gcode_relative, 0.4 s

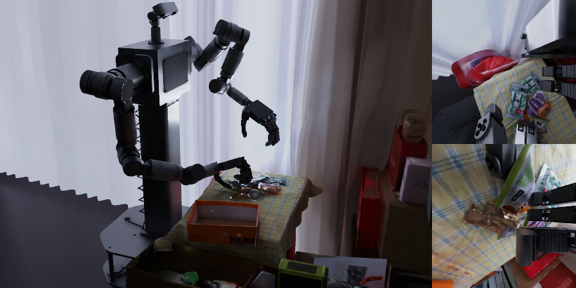R 354 33 30, 29 6 -95, -80 -53 -28, 37, tips -59 -67 136, -67 -112 134, -43 -129 132, -6 -90 64. L 387 230 195, -31 3 -95, 95 11 -30, 98, tips -59 60 142, -81 169 130, -60 197 128, -11 105 33. Camera 907 -1738 897, -32 88 -34, 94 35 0

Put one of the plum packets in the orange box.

T1 G91 G1 X-1.1 Y0.3 Z5.6 A-2.8 B2.4 C-0.5 S23.3
T1 M100 (thumb) -0.5 -6.5 -5.4
T1 M100 (index) 4.2 9.1 -6.9
T1 M100 (middle) 4.3 9.9 -6.7
T2 G91 G1 X0.0 Y0.0 Z0.0 A0.0 B0.0 C0.0 S99.6
